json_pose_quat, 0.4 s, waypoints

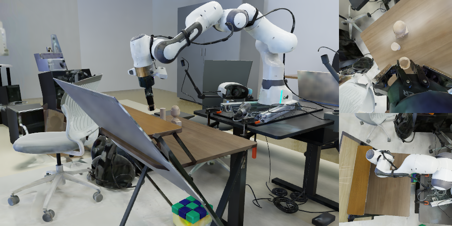R 688 -152 107, -24 -9 -97, 43 88 -18, 41. Camera 1327 1075 391, -50 -83 -22, -86 52 0
{"arm": {"position": [0.688, -0.152, 0.107], "rotation": [0.106, -0.230, -0.965, 0.070], "gripper": 0.041}}

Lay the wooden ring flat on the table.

{"arm": {"position": [0.709, -0.148, 0.022], "rotation": [-0.002, -0.193, -0.981, 0.000], "gripper": 0.000}}
